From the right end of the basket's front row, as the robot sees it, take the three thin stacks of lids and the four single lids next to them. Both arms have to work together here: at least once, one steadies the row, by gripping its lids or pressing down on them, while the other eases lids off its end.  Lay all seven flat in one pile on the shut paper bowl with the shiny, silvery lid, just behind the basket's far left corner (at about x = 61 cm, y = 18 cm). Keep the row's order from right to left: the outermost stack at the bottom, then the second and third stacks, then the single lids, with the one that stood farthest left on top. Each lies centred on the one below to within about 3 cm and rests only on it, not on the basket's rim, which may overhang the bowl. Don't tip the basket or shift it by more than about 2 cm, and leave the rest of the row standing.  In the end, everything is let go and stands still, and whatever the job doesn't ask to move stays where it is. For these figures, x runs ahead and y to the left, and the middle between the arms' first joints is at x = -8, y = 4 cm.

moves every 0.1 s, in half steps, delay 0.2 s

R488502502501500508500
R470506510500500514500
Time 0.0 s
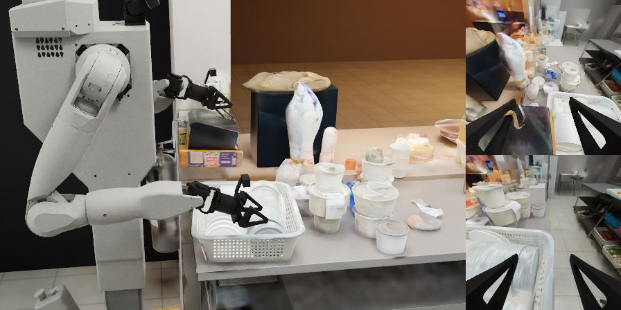C520 R524691636593535514515502401088e365680619 L497632747593535512515495401089e365674779

R452506513501502522487
R435514515499502532487
R429514518501502535482e468484499
R431510518501502533489e472486498
R431512516501502535484
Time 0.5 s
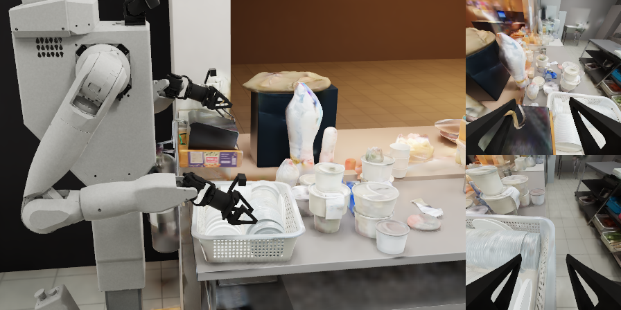C520 R514693637584552512511504401073e361678621 L497632747593535512515495401089e365674779

R431512514501502535489
R437508517502502531484e518488349
R443508516500496526489e539486299
R447512503494498527494e548484309
R453510505495498523500e544482345
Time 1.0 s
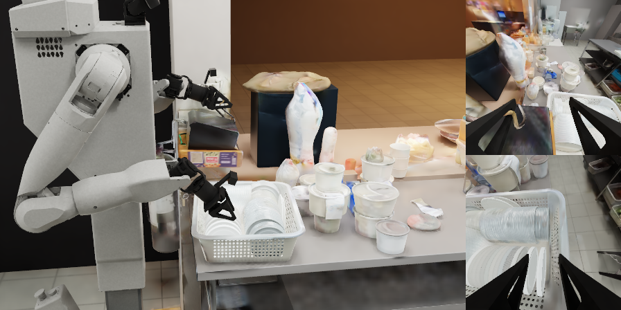C520 R499695643569572513506511401047e358675616 L497632747593535512515495401089e365674779

R452510511497496524489e537484380
R459506506497496520489e531486411
R471504502496496514494
R482502501499498508500
R483502508501498508500
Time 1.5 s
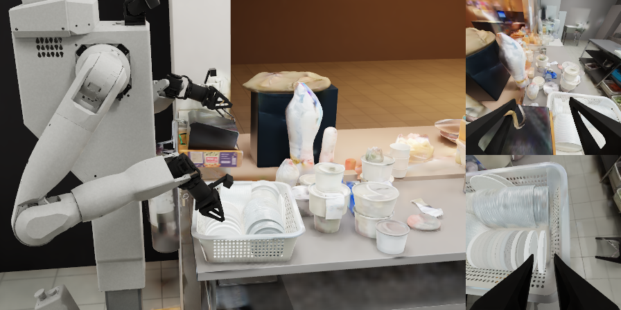C520 R491697642556582511504510401034e364673592 L497632747593535512515495401089e365674779

R483504506499498508500
R485502504499498506500
R488502502499500506500
R490502503
R496502501
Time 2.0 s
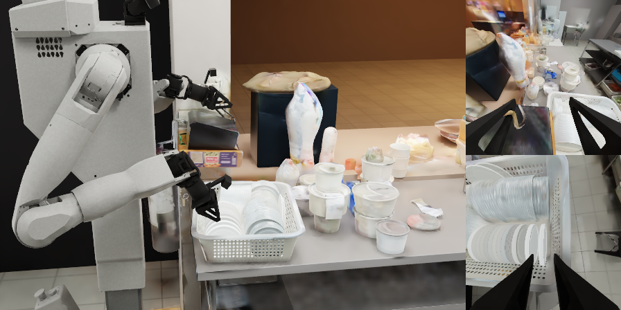C520 R487697643551585511502511401034e365673589 L497632747593535512515495401089e365674779

hold
hold
hold
hold
hold
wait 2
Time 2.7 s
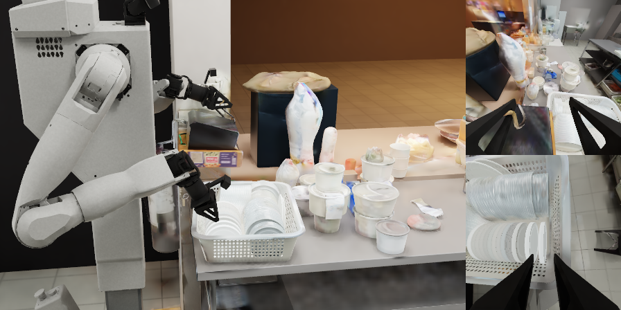C520 R487698643550586511502511401034e366673588 L497632747593535512515495401089e365674779

hold
R493514503494500501500
R488526502490500503500
R483534504489500505500
R484536502489502507500
R488524502493502505500
R498520502
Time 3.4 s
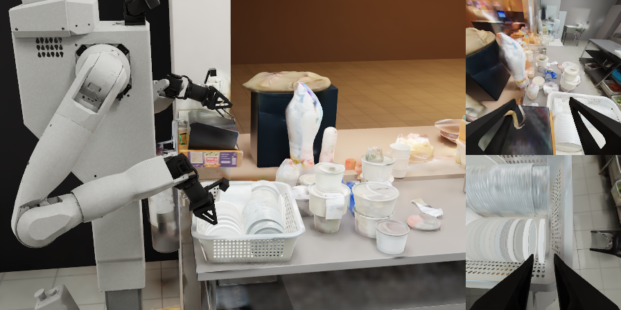C520 R485702644550587506503505400034e365673589 L497632747593535512515495401089e365674779

R504522499495502503500
R504518499
R508514501
R508512501
R510512501
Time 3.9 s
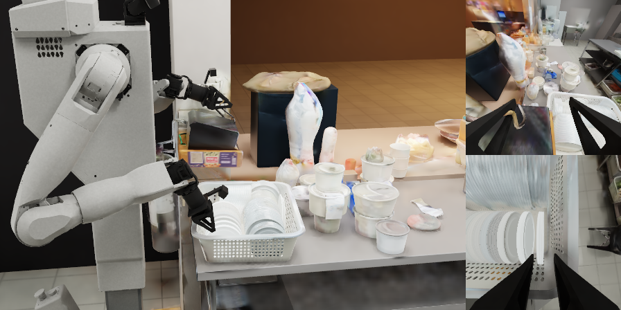C520 R484708644547588502502502400034e364673591 L497632747593535512515495401089e365674779

R508512499
R506510501500500500495
R506506503500500498495
R503504505500500498490
R501502504498500500490e495504520
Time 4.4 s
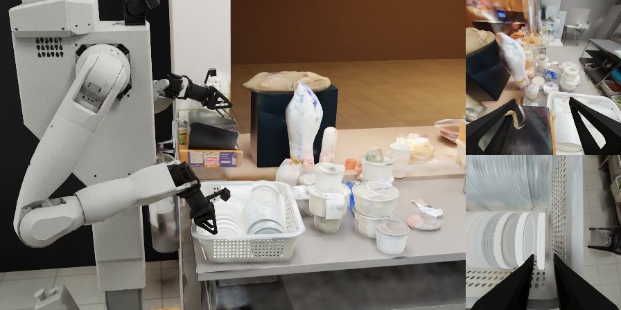C520 R485710645547588503502502400032e365674592 L497632747593535512515495401089e365674779

R502500500498500500490e495504520
R502500502502502500490
R500500502502502500490
R500500500500500500492
R500502500500500500494
